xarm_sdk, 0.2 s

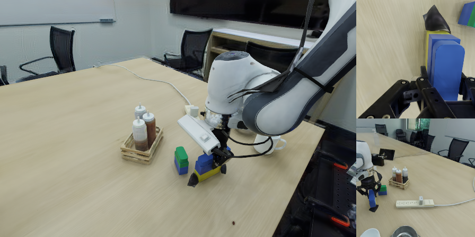R 497 230 65, 0 0 -100, 93 -36 0, 39. Camera 356 613 505, 49 -66 -57, -79 -62 4
arm.set_servo_cartesian([497.3, 229.9, 64.6, -179.8, 0.1, 68.8])
arm.set_gripper_position(374)

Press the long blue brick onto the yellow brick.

arm.set_servo_cartesian([497.7, 229.7, 87.6, -179.8, 0.0, 69.0])
arm.set_gripper_position(578)
